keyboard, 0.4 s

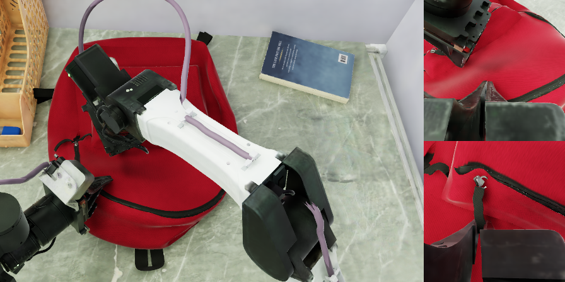R -93 691 388, -24 89 40, 86 0 51, 7. L -101 657 297, 64 11 76, 76 3 -65, 0. Camera 760, 10 86 51, 99 -12 0

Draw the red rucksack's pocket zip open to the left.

R> a12 s3 e4 x7
